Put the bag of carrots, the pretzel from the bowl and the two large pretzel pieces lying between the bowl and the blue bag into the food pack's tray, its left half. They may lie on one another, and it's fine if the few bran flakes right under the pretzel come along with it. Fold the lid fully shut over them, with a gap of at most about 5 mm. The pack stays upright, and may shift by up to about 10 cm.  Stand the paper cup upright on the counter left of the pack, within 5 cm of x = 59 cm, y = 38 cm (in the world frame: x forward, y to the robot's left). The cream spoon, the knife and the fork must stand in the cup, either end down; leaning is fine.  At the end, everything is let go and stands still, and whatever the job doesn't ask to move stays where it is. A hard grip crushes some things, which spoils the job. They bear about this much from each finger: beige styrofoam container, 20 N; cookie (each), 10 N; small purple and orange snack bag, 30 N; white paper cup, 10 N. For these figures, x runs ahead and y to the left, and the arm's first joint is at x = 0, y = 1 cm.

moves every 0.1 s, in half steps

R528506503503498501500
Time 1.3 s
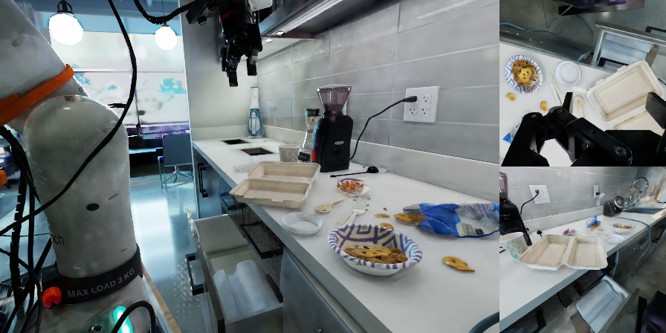C514 R495492413507598481447520583082e414433335

R558512508505498502500
R586516511510496503500
R605518511510496505500
R599514511508494504500
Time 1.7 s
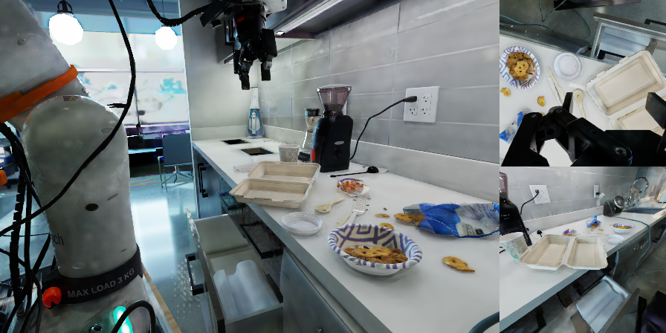C514 R504495414506599486447515583082e418432337

R599510513508494504500
R601508516510494503500
R592504517509494501500
R596504516510494503500
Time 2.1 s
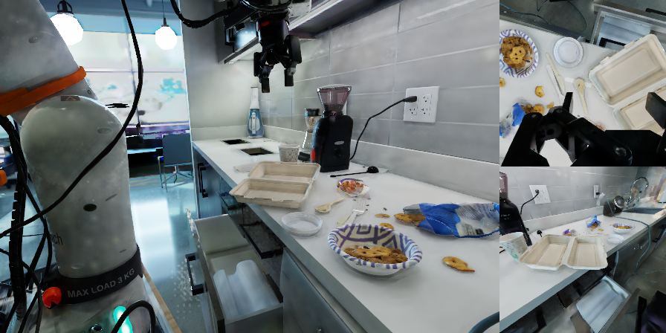C514 R517498415504599490445510583082e426430341

R599506517510492503500
R592504517508494504500
R591506518510494503500
R585506520510494503500
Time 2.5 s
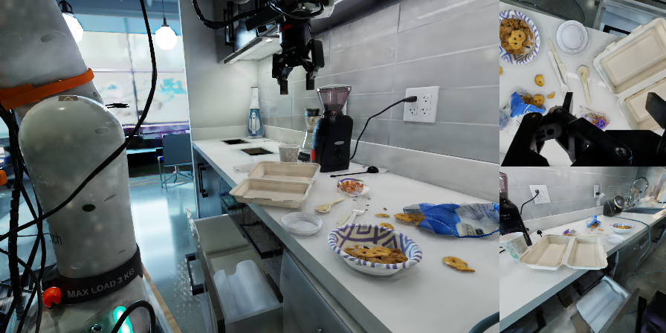C514 R529500416503600493443507582082e433429345

R579504520510494503500
R568502519510496503500
R557500519508496504500
R548498515508496504500
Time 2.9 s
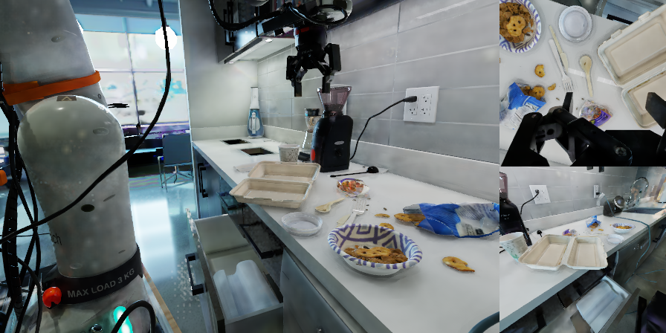C514 R537502417502600496442505582082e440429348

R541496516508496504500
R536494513507496502500
R534494512507496502500
R532494512507498502500
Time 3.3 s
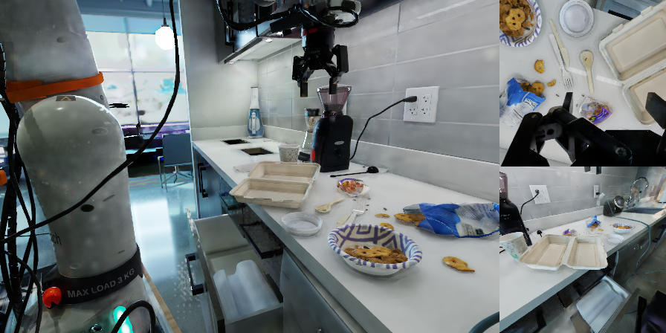C514 R541502418501600497441503581082e443430350

R532496512507498502500
R529496511507498502500
R523496511506498500500
R518494509
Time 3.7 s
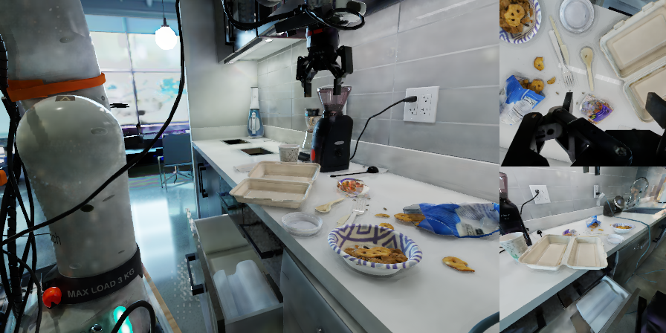C514 R543503418500600498441502581082e445430351

R513492508
R511492509
R511492507
R510494505
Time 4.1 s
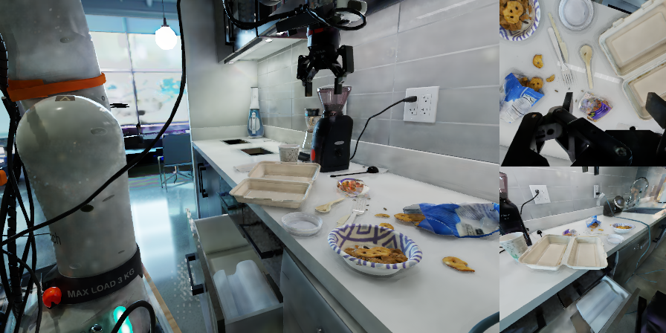C514 R544502419501600499441501581082e445430351

R508496504
R505500502
hold
hold
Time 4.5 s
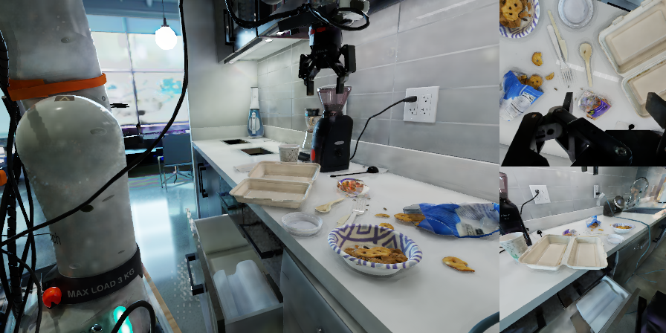C514 R545502419501600500441500581082e446430351

hold
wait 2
R511522513503508501494
R524544526505516502494
R536566536505524502495
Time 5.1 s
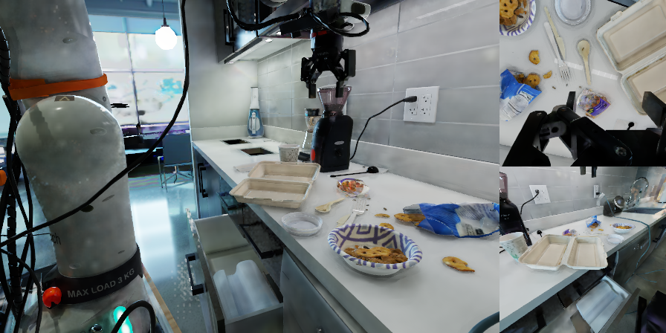C514 R547504421500600502443498582076e448430352

R543582540506530504500
R538574536506528504500
R538572536506530504500
R538568538507532502500
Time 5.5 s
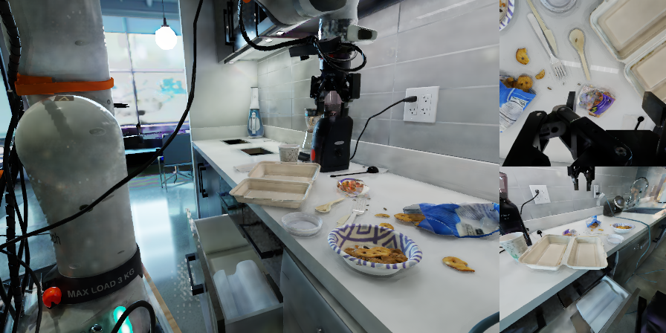C514 R553516427499600506453494588076e455432356

R535556535505530502500
R536562536505530502500
R539566540508532504500
R536560536505528502500
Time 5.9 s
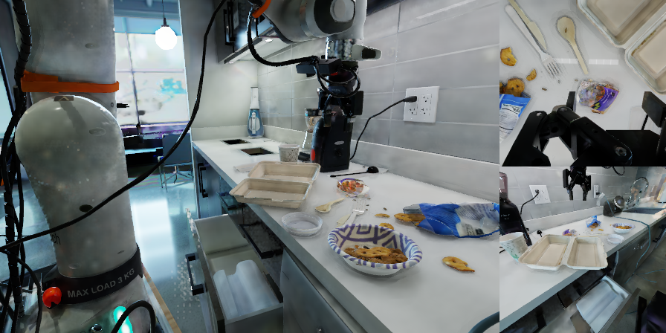C514 R558526432499600510465491593076e461435360

R536564538505530502500
R539568541506532504500
R534560539506528504500
R538564542508528504500
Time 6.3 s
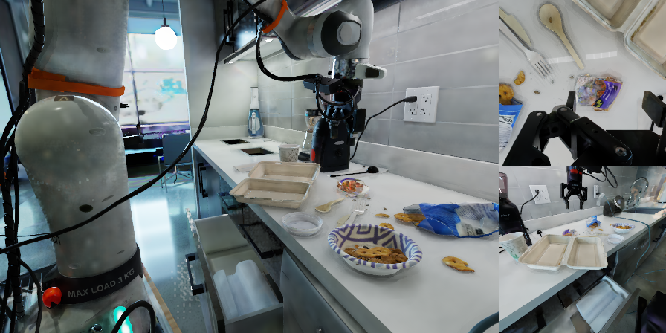C514 R563535437499599513477487596076e468438363

R540568543507530502500
R534560539505528502500
R535564541505530502500
R536564545506530504500
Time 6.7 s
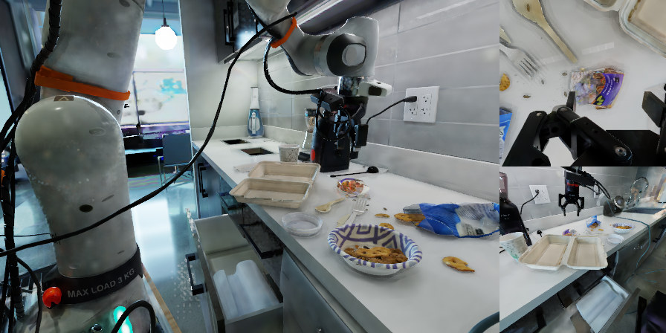C514 R569545442501599517489483598076e474442367

R534560543506528504500
R529556541505524502500
R526548538505522502500
R520538533503520503500
